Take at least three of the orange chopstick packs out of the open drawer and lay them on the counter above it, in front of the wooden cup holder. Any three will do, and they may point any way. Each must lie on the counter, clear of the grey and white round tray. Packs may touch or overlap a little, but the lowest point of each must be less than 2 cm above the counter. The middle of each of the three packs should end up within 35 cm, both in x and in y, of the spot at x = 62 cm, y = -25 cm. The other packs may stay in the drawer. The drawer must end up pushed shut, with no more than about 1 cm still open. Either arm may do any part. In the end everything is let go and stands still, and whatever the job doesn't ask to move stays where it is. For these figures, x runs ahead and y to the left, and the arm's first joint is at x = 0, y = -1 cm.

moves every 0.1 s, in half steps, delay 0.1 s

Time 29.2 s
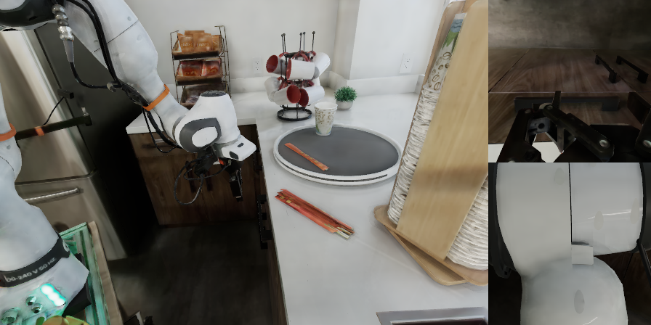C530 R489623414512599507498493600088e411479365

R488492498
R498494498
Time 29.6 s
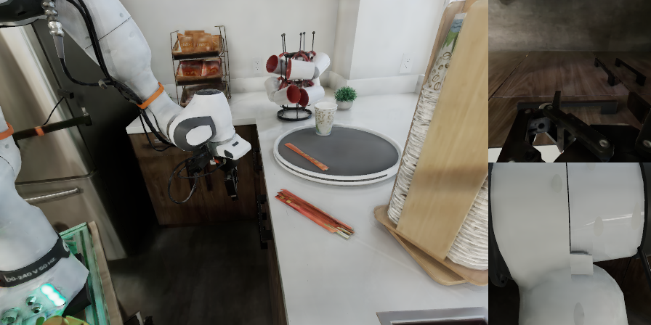C530 R486621414512599507499493600088e409478364

R506504500
R506506500
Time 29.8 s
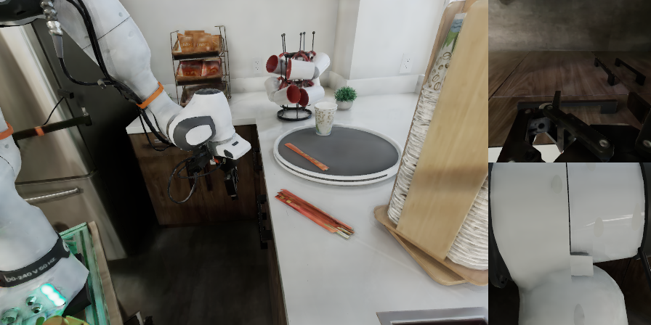C530 R486621413512599507499493600088e409477364

R506506500
R504506502
R504506502
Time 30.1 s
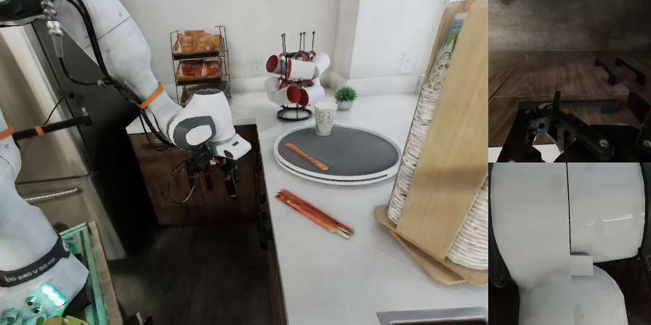C530 R486621413512599507499493600088e409477364

R504506504
R504506504
R504504504
R504504504
R506502504
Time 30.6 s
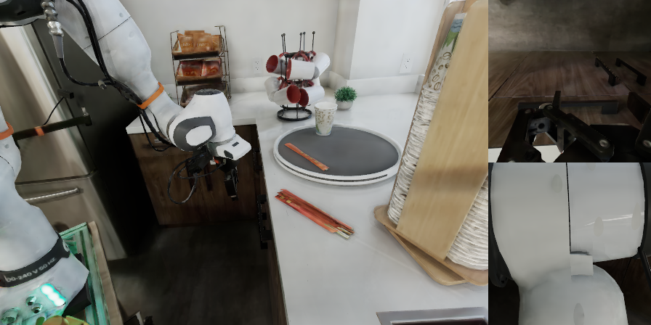C530 R486621413512599507499493600088e409478364

R506502502
R504500502
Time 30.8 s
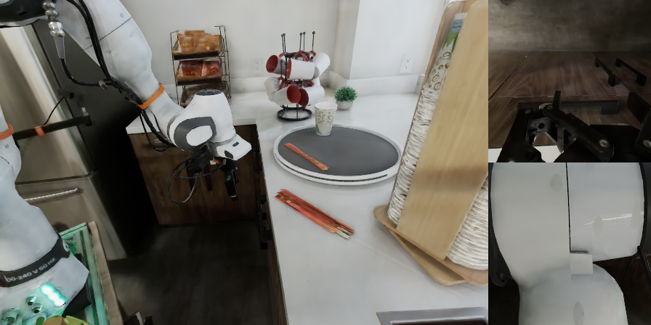C530 R486622414512599507499493600088e409478364

hold
hold
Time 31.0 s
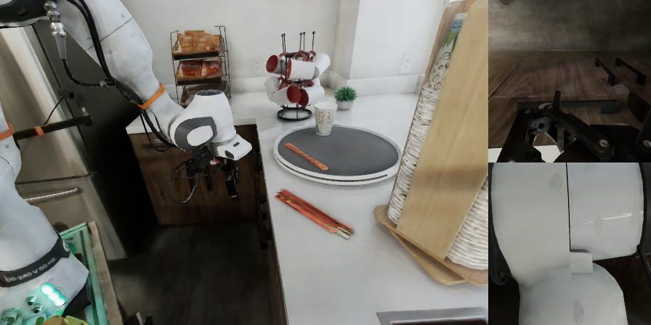C530 R487622414512599507499493600088e410478364

hold
hold
